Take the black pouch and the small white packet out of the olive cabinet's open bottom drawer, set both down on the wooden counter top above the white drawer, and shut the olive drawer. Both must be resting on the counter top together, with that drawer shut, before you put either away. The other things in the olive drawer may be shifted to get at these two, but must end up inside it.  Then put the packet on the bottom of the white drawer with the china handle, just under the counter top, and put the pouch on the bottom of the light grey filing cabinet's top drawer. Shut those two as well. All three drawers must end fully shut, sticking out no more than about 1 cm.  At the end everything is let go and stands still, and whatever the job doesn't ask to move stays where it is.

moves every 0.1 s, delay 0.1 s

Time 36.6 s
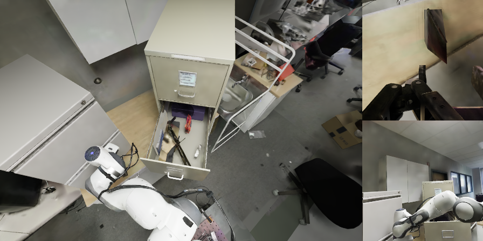C559 R398737316491599512407496464055e495645234

R534431498498503497500
R538433501498504497500
R540434504498505497500
R544437507498505496500
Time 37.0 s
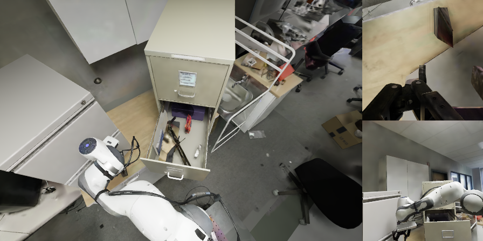C559 R408716317493599512405497469055e501637229

R546439510498506496500
R551444513497507496490
R554447515497508497490
R559453516497509497492
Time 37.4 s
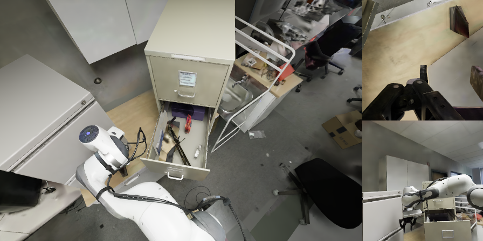C559 R423698321496599511403499476044e508632226

R562457517497509496500
R558467514497509496500
R552474512497508496500
R546480510497508497500
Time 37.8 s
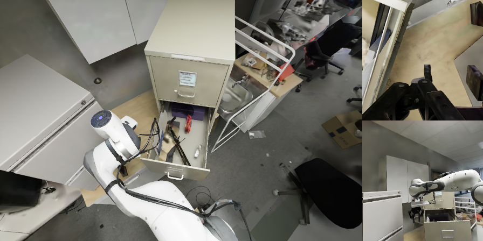C559 R439688325500600510401501484044e512630224

R532487507497505497500
R533489507497506497500
R537490508498507497500
R544489509498508497500
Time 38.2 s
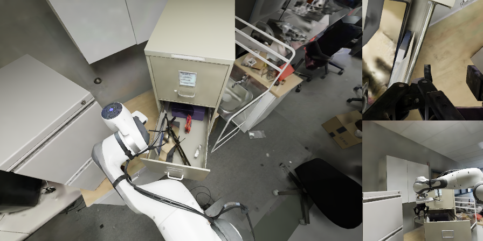C559 R449685327503600508401503490044e515628223

R536491507498507497500
R539492506498507497500
R541495506497508497500
R546496507497509496500
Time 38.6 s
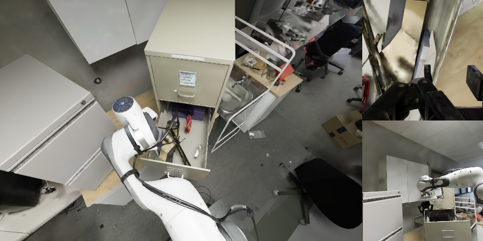C559 R462682331505600506400505499044e518628223

R538497505498507497500
R539498504498508496500
R542500503498509496500
R548502504498510495500
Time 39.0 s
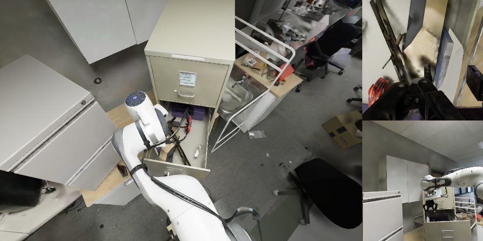C559 R473682333507600504400507506044e520627224

R541502503498509495500
R542504502498510494500
R544505502498511494500
R549507503499512493500
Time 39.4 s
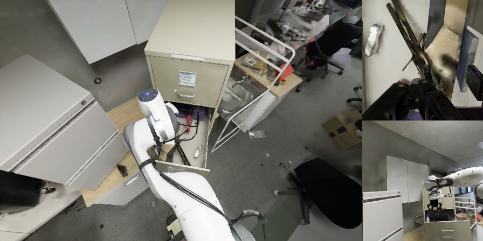C559 R484683335510599501401510513044e522627224

R541505502499511494500
R543507501499511493500
R545508501499513492500
R549510501499514492500
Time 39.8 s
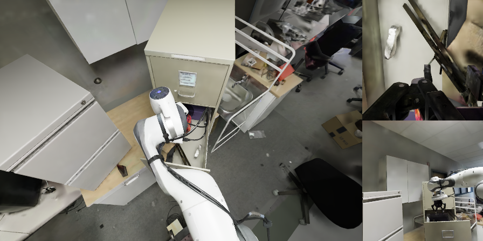C559 R495685336513599499403513521044e523627224

R540508500499511493500
R540511500499512493500
R542514500500513492500
R546518501500515491500
